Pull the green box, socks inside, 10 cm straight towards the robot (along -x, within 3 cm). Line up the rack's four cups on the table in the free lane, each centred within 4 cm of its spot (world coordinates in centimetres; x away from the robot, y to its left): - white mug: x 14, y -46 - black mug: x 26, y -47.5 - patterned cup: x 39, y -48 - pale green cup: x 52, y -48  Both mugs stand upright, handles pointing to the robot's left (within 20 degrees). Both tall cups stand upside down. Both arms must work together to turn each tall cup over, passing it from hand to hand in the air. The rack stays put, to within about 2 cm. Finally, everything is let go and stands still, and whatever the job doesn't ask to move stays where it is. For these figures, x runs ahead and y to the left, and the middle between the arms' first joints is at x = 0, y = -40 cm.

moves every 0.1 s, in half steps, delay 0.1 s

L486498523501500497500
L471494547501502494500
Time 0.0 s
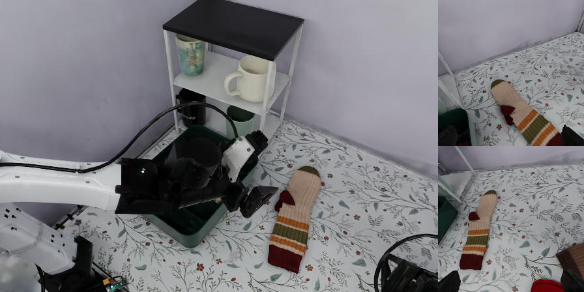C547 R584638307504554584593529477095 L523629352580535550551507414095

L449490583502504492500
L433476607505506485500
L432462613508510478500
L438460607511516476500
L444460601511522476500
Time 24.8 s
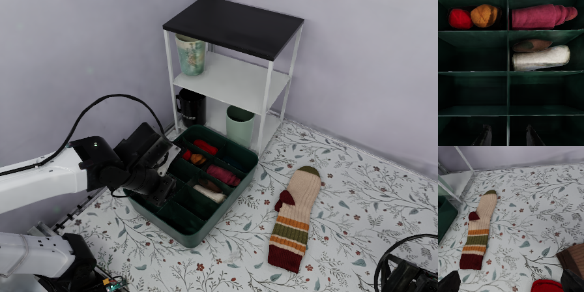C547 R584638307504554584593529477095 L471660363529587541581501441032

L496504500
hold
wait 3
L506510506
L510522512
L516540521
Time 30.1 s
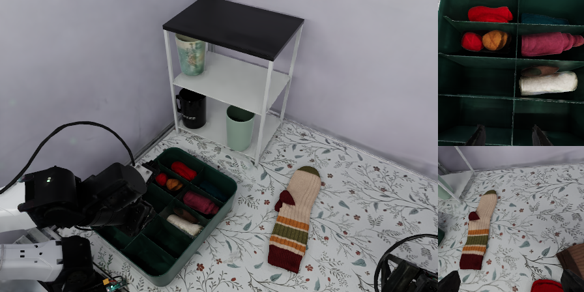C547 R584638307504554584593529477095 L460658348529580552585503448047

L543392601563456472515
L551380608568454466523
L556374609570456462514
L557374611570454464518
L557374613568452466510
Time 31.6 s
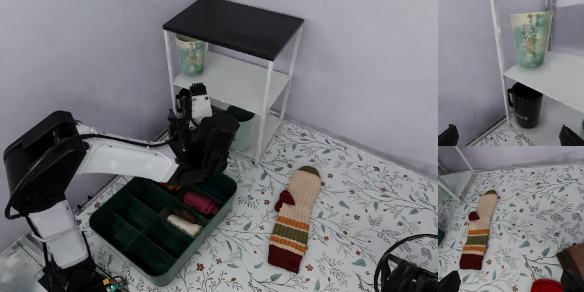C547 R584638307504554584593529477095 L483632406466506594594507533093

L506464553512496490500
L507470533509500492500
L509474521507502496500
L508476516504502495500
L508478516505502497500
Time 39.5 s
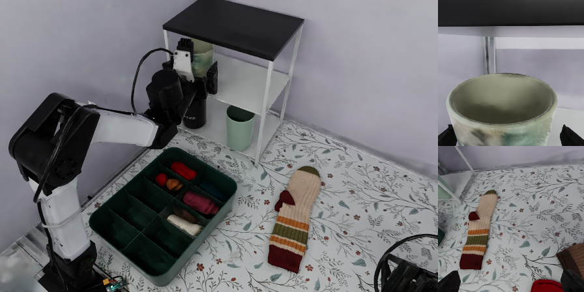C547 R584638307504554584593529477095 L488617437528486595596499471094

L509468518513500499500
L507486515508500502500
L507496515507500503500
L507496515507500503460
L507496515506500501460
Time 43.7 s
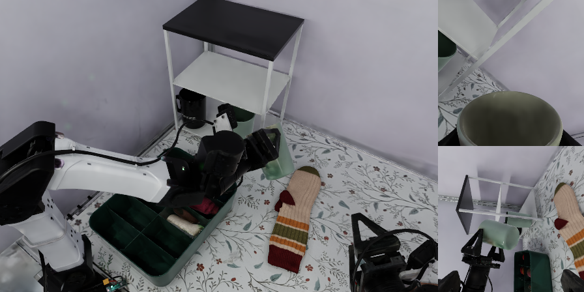C547 R562634322487511598518598491095 L528631376560520578560424474081

R497480509516510532500 L601460416455508401490
R507478503510508520500 L602456415454508399490
R506482501508506512500 L601456416454510399490
R502492499504502507500 L569444441465504416490
R500494500 L535436466477502434490
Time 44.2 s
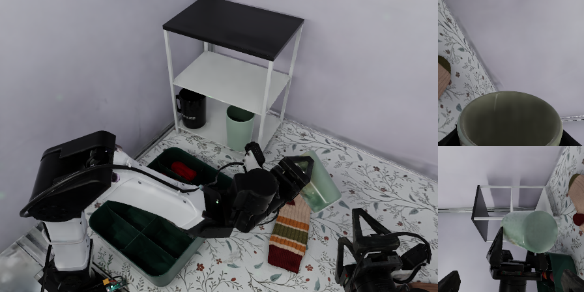C547 R560632324490503599502600497095 L548639360571514569527404492081

R499496498 L507424488485498450490
L499416498491496456490
R499504498 L496424498492496462490
R499506498 L496428498494496466490
R500508500 L498432497495496470490
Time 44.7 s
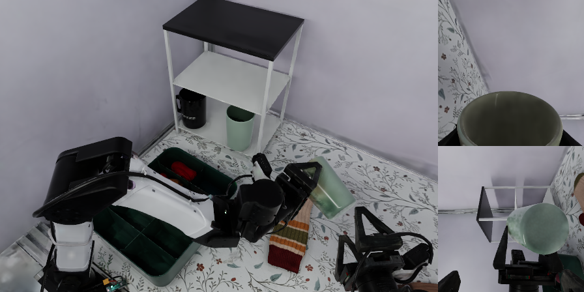C547 R560630324490501600500600499095 L551638357573510568514401499081

R500508500 L498442494496498476490
R500508500 L497454495498500482490
R500508500 L497470495501502490490
R500506500 L498488494
R500504500 L501506494
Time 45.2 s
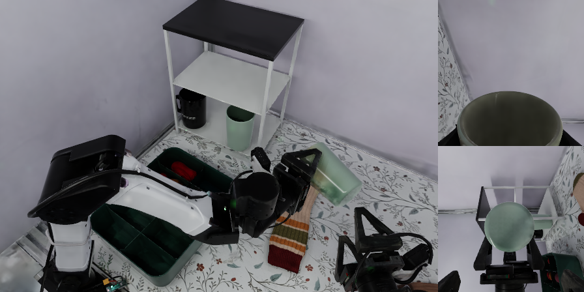C547 R560631324490501600500600499095 L550629358572501569500400501081

L504516495500502507490
L504518495500502507490
L502518496500502507490
L502518499500502507490
L502516499500502507490
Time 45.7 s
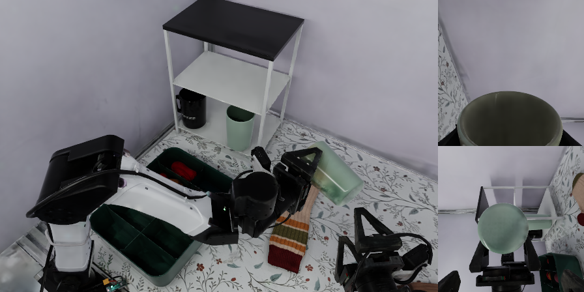C547 R560631324490501600500600499095 L550628357572500569499400501081

L500516500500500507490
L501516502500500507490
L501512502
L501510502
L501508502
L500504500
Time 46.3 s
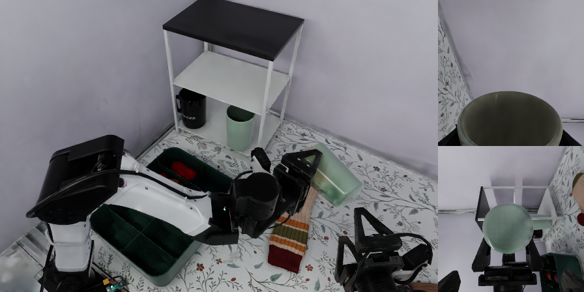C547 R560631324490501600500600499095 L550630357572502569502400501081

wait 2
R500500514
R501500531
R501496554
R499484572
R504470583
R507468584506500501500
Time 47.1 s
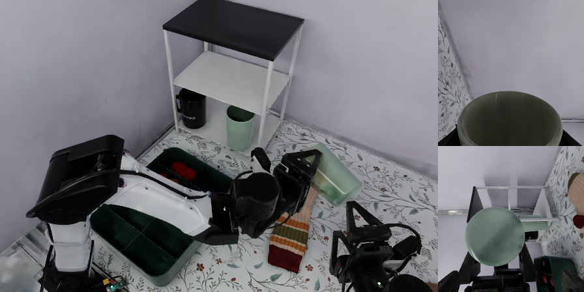C547 R560634331490504599501600496095 L550630357572502569502400501081

R503474572
R500478559
R499480543
R500480533
R503478527
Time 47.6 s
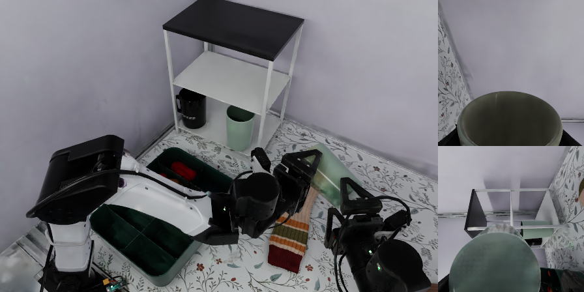C547 R559633342490504599501600496095 L550630357572502569502400501081

R504478521
R505478518
R505480516
R506480513506502501460
R506480513506502501460
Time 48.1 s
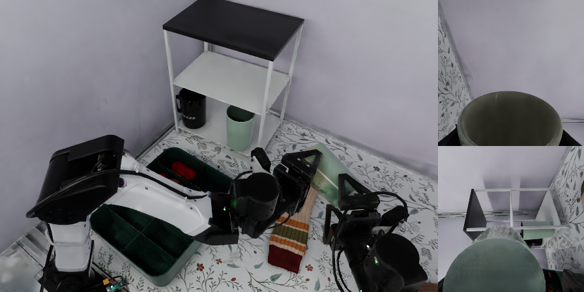C547 R559633344490503599501600497089 L550630357572502569502400501081

R505486511503502501460
R507492510500502500460 L501494502
R505490508500502500460 L501494502
R504492507500502500460 L502494499
R503494505 L502494496501502497515
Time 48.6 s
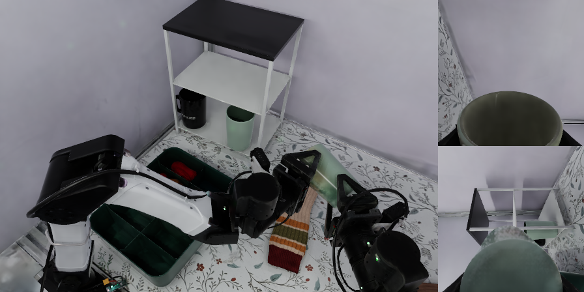C547 R559631344489502599501600498072 L550631358572503570503400501081

R504496502 L502496496501502497515
R504496502 L504498495502502499514
R504492500 L502504496
R502492499 L502506496
R502494499 L502506496
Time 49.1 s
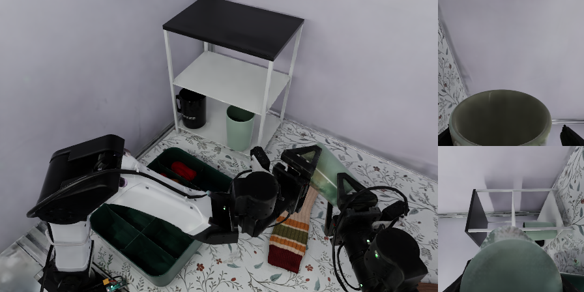C547 R559632345490503599501600497072 L550629358572501570500400501095

R502494499 L502508496
R502492499 L486506483
R501494497 L472506468
R504498495498494489490 L448508457502500506500
R506498491495488482490 L426506460504496509500
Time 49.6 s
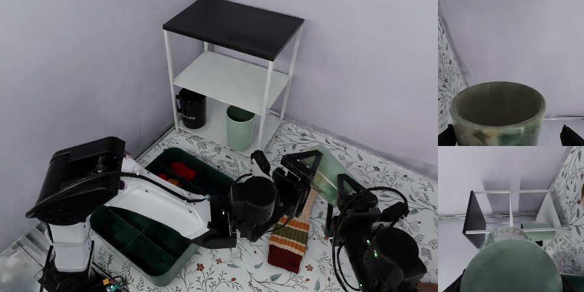C547 R560633345490506599501600494072 L550630354574500567500400500095

R510498486490478466490 L415506493514490522500
R510494479487470454490 L414518525524482537500
R506486472487462447490 L420538556534478552500
R501470468488456444490 L423554576540476565500
R497456469490452444490 L421562591544476572500
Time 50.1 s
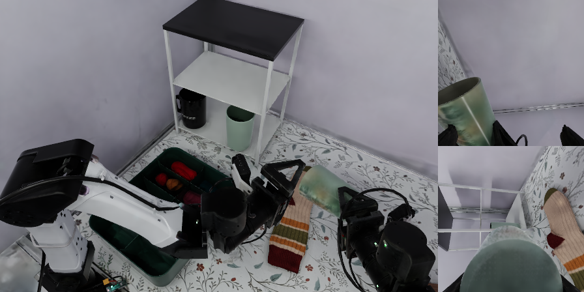C547 R565645344485527595523595477072 L538628350574499567507401490095

R494452473491452442490 L421562591546476575500
R494450475491452442490 L422560586545480578500
R495456474491452442490 L425558579545482578500
R499462472488452441490 L425558579545482578500
R502468470486452442490 L425558579545482578500
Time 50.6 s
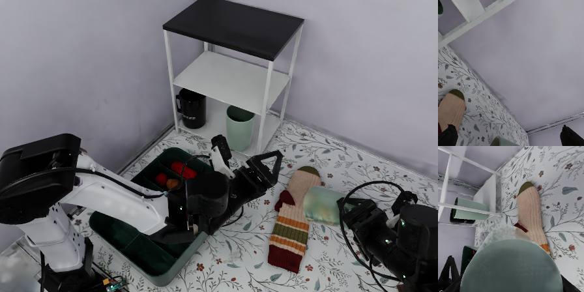C547 R568648340477550583557576470072 L526634364565503576541414468095

R505474471484452442490 L426556577546484575500
R506482472484452442490 L426552577546484575500
R506494472479452442490 L425550575545484573500
R509514473476454441490 L427550575543484574500
R514526470471456440490 L427554575543484574500
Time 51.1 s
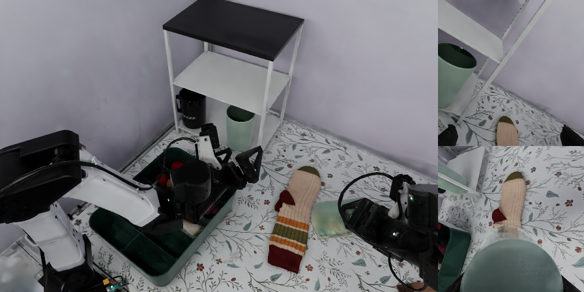C547 R571647336478568570585549479072 L515639377557503582570445454095

R518528469470458439490 L429560574542484576500
R518524469471460440490 L435566573538484573500
R515520471474460441490 L441564571536486570500
R511526474477466450490 L467564574526490555500
R505532475481470460490 L488568574516492540500
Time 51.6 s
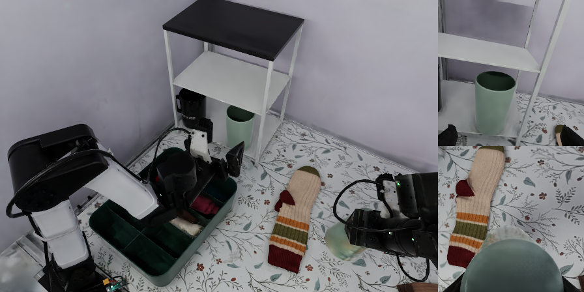C547 R577653333492585552598515491072 L504645391549499587586485452095

R497540481488478474490 L507558569506496527500
R495544489495484484490 L519536566503496515500
R492544495500490493490 L510514548501496509500
R491548497502492496490 L500514533498496508500
R487538501503492498490 L491526520495496510500
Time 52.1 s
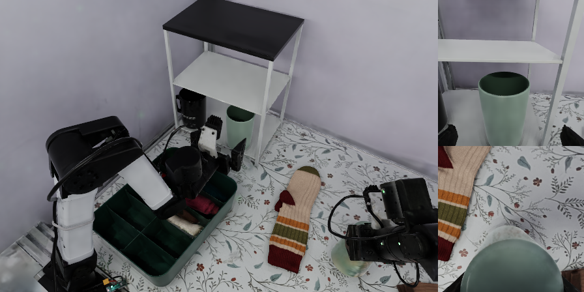C547 R578662329499590543600501499072 L507650400549497587587497451095

R485530507506494498490 L488528518493494512500
R487520509506494498490 L486530519493492512500
R485516507506494498490 L484530520492492510500
R487518501504494500490 L486530519492492510500
R486520497502494499490 L490528514492494510500
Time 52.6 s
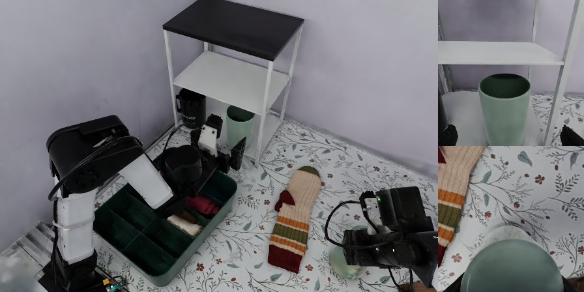C547 R578666330500589545600500500072 L507650401548497587587498451095

R487520494500494500524 L494522506494496509500
R486520490496494500524 L498514501496498505500
R487520487496494500523 L498506501
R486522483493494500500
R486522483493494500500
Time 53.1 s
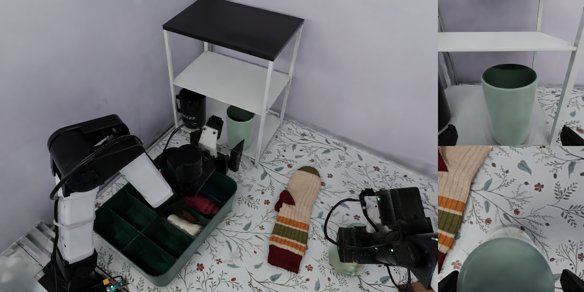C547 R578666332500587548600500500094 L506654402547502588588501452095

R488520482491494501500
R489514486494496502500
R492508491
R496508491
R498504494
